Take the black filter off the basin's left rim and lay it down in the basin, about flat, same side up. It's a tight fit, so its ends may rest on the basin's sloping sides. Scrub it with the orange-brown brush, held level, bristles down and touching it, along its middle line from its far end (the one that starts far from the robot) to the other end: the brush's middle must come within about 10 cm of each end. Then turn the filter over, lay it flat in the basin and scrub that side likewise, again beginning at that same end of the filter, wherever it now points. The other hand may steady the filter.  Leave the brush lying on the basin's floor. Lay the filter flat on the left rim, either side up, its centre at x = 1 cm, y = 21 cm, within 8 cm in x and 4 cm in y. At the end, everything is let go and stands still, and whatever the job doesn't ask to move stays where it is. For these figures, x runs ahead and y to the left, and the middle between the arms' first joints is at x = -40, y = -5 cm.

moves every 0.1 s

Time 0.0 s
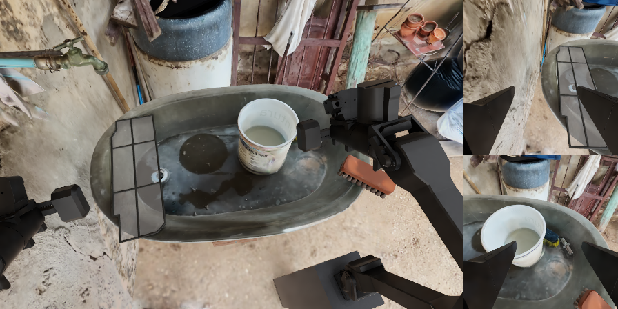C561 R551623342478564573596501529087 L403624296479564574596499528087

R507504496497497496500 L506504503498501498490
R515508493495495492500 L512509507496502497490
R526513488491491487500 L522516513493503495481
R533517484488488484500 L527519516491504494482
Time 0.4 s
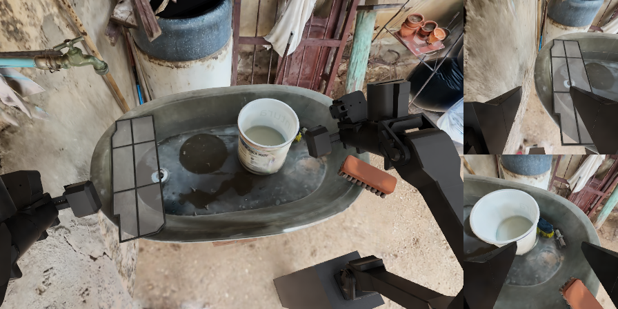C561 R558627338481574565593492537086 L409628299485571569597497524057

R537518482486487485500 L530521517490504494472
R536519482486487487500 L530521517490503495489
R537519481487488492500 L530521517489502495471
R539520480488488495500 L530521518489502496490
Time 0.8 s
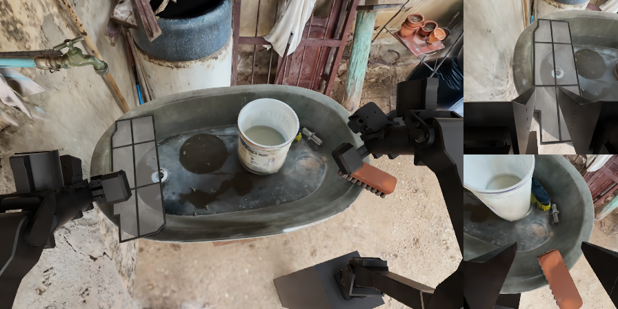C561 R574635330483587546583488555086 L422637305493581558598493521019

R543521479488488500500 L530522518489502497478
R546523478489488503500 L531522518489502497500
R542520480491490504500 L536526521487501498490
R535518483492491503500 L540528523486500499500
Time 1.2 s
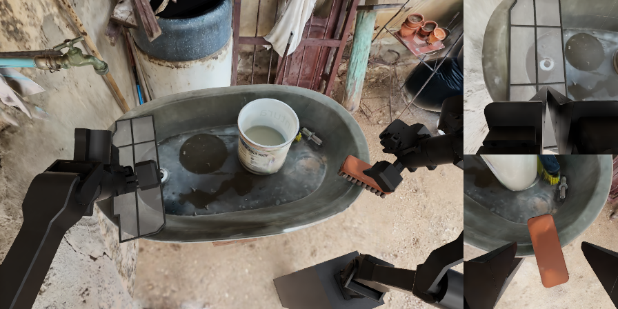C561 R591644321474592529573499568086 L435647313497590543598494520000

R519509491496495502500 L542530524485499500500
R507503496 L542530525485499501500
L534524520488499502500
L526518515491499502500
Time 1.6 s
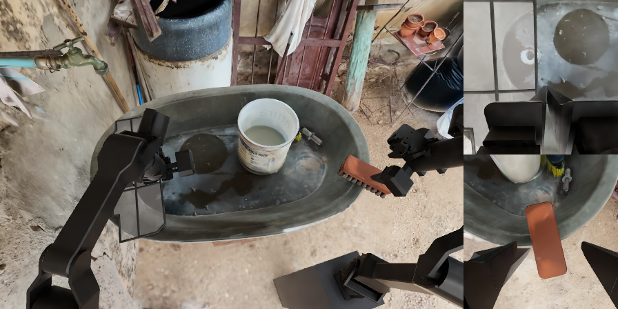C561 R594646319471592526571502570086 L451659321494597525598500521000

L512508508496499501500
L504502503
hold
hold
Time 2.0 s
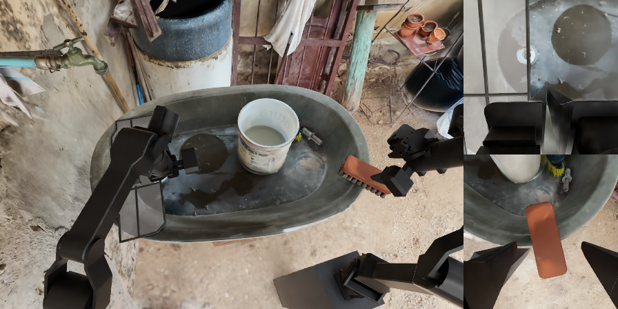C561 R594645319471592526571502570086 L453660322493597523597502522000

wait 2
R499507502499499499500 L500506500
R498514503499498499500 L500513499
R496522504499497499500 L500522499
R496527505499497500500 L500525499
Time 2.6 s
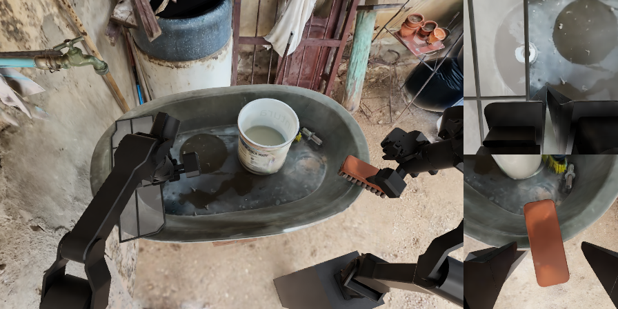C561 R593652320471593525569502572086 L452666322493597523597502522000

R496525504500499500493 L498518498
R496521503500500500493 L495509498
R498512502501505501491 L489502498
R499505501502510501500 L485500497
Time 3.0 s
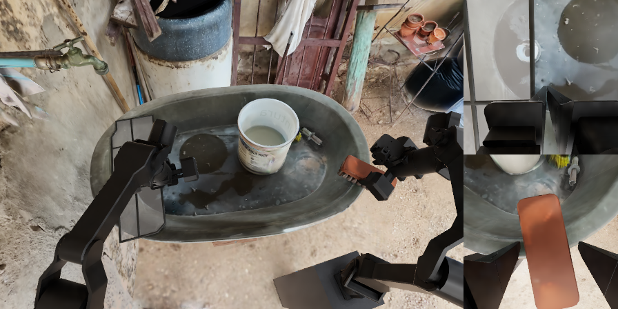C561 R592659321472592526572502570073 L449670320493597523597502522000

R500501501502515502487 L484500496
R500500501503517503495 L484500496
R500500501504518503493 L484501496
R500501500505518503500 L484500496
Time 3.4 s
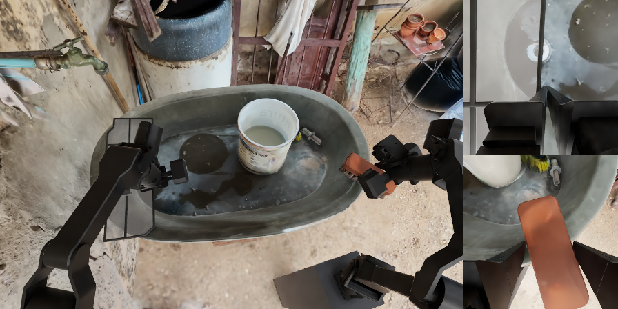C561 R592658322477590537586501551063 L443670319493597523597501522000

R500500501507518503500 L484499496
R500500500507517504500 L484500496
R501501500509516504500 L485500496
R500500501511515503500 L486500496
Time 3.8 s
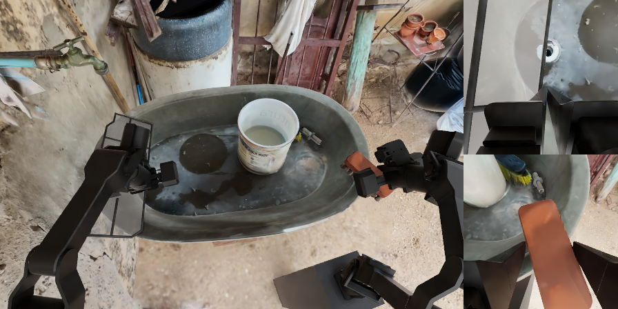C561 R592658322484584552595500530062 L437669317494597523597501522000

R500500501512514503500 L490497497
R500500501512514504500 L495495499
R500501500511511503489 L500486500501500501514
R500502500508508503489 L503477501501500502507
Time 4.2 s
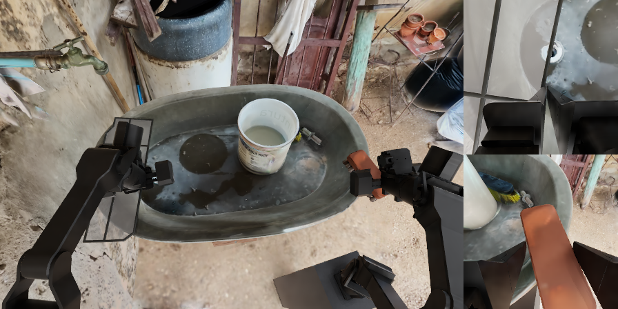C561 R593657323492573568599500512060 L435665317493597523598502522006

R499503500504504502476 L501482501503503504519
R499504499501501501478 L497490499505505505509
R500504499500500500462 L495498498506506506529
R499505499499500500462 L496498498506507507516
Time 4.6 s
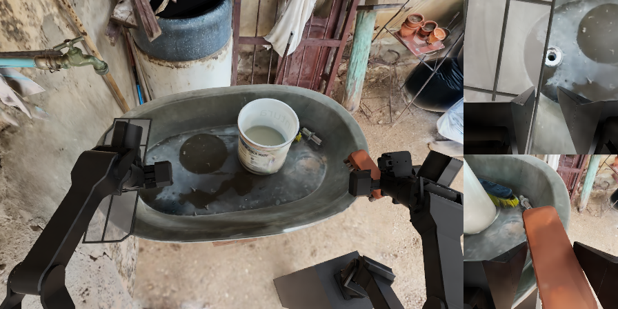C561 R593657323493570571599500510057 L434662317488594531598507516035

R499504499499500501460 L496498498506506507527
R499504499 L496498498506506507516
R500497499 L495498498506506507527
R499492498 L495498498506506508516
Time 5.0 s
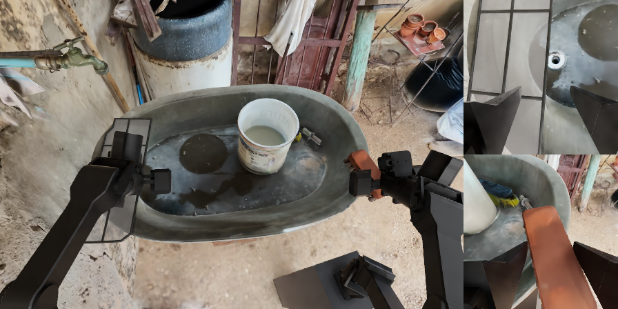C561 R592657323492571570599501510057 L433661316483590540598516508072

R500481499498500500490 L494497498507507510518
R500471500 L493497497509508512507
R494469497500499499490 L492496497511509515506
R488472494499498499490 L491496496511509517500
